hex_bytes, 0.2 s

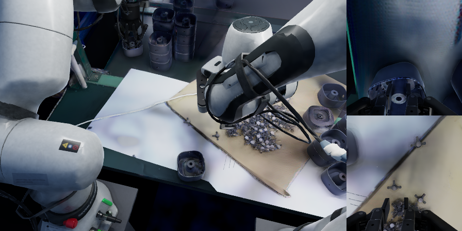R 151 653 415, 0 100 0, 2 0 100, 28. L -173 706 831, -3 95 -32, 99 0 -10, 25. Camera 725, 0 83 56, 100 0 0

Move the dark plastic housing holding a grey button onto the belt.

8097EE82F80A80780CB1E800800800800800800900
